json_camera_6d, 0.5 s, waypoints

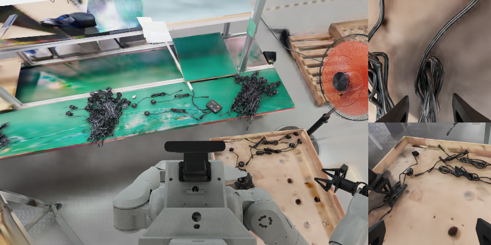R 730 282 1121, -63 -26 73, 76 -37 53, 89. L 382 397 1357, 27 45 85, -95 24 18, 44. Camera 1286, -3 -50 -87
{"right": {"position": [0.730, 0.282, 1.121], "rotation": [-0.134, -0.891, -0.435, 0.761, -0.373, 0.531], "gripper": 0.089}, "left": {"position": [0.382, 0.397, 1.357], "rotation": [0.123, 0.860, -0.495, -0.954, 0.240, 0.178], "gripper": 0.044}}

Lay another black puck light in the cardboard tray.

{"right": {"position": [0.730, 0.281, 1.121], "rotation": [-0.133, -0.890, -0.435, 0.761, -0.373, 0.531], "gripper": 0.089}, "left": {"position": [0.357, 0.330, 1.283], "rotation": [0.167, 0.856, -0.489, -0.951, 0.271, 0.151], "gripper": 0.044}}
